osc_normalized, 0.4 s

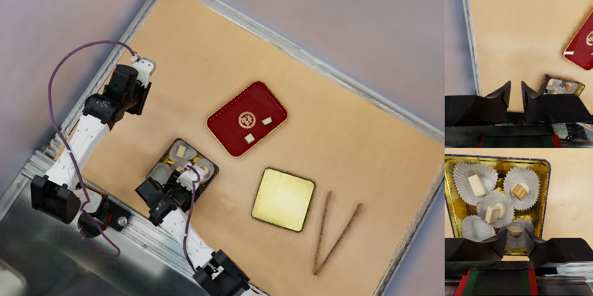R 182 104 37, 58 -3 -81, -6 -100 -1, 44. L 337 348 170, 49 6 -87, 13 -99 0, 27. Camera 183 -42 1485, 12 8 -99, 52 -85 0

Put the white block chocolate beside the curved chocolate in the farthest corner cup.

[0.001, -0.001, 0.004, 0.000, 0.000, 0.000, -0.07, 0.000, 0.000, 0.000, 0.000, 0.000, 0.000, 0.34]
